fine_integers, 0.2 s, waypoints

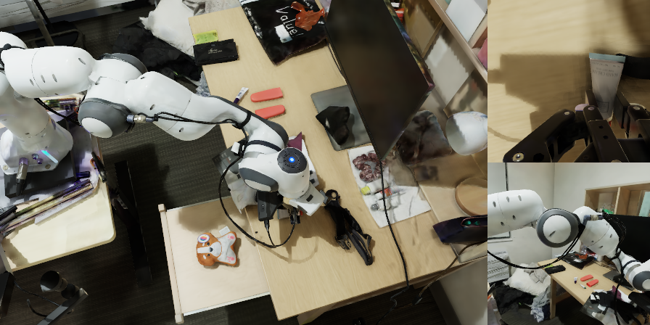R 666 -426 15, 8 -5 -100, 24 97 -3, 22. Camera 400 -790 1202, 13 43 -89, 95 -31 -1
66629,-42591,1479,3738,30292,-598,2184

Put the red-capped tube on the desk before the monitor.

66606,-42523,1819,3688,30304,-544,603
